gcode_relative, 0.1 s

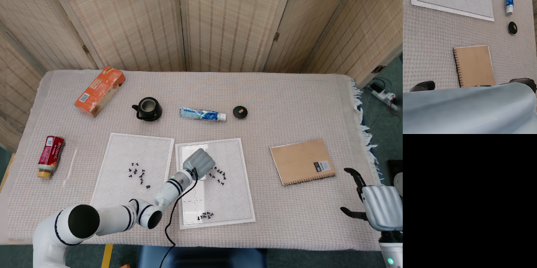R 332 -424 196, 49 42 -77, 85 -5 52, 103, tips -17 69 145, -20 159 147, -29 79 93, -42 84 75, -56 85 63. L 450 -15 11, -10 -14 -98, 71 -70 3, 10, tips 5 99 112, 25 114 141, 24 81 82, 39 86 72, 57 83 68. Camera 208 -20 875, 42 1 -91, -2 -100 -2

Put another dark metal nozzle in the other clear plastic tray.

T2 G91 G1 X0.8 Y0.1 Z1.2 A0.0 B0.0 C0.0 S5.1
